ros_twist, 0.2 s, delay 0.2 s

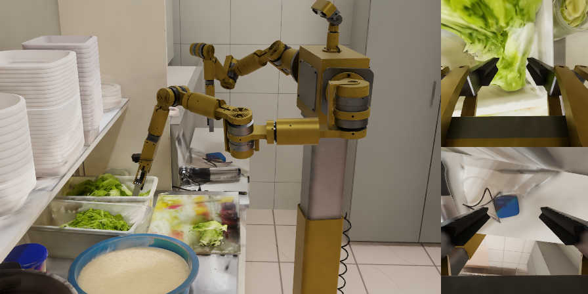R 364 -462 89, -1 1 -100, 0 -100 -1, 91. L 679 192 81, 30 -14 -94, -21 -97 8, 55. Camera 556 1836 842, -10 -93 -34, -99 10 0

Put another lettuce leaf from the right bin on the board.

right_twist: {linear: {x: 0.000, y: 0.000, z: 0.000}, angular: {x: 0.00, y: 0.00, z: 0.00}}
right_gripper: {position: 0.091}
left_twist: {linear: {x: 0.006, y: 0.034, z: -0.001}, angular: {x: 0.00, y: 0.00, z: 0.00}}
left_gripper: {position: 0.058}
